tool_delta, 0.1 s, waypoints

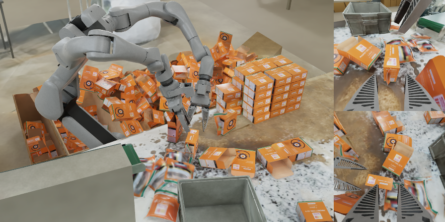R 93 1076 1457, 37 93 -3, -6 -1 -100, 51. L 141 1171 1571, -20 67 -72, -98 -7 20, 75. Camera 1270, 0 56 83, 100 0 0

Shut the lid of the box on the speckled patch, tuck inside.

R501498484500500500499 L512503474499500499502
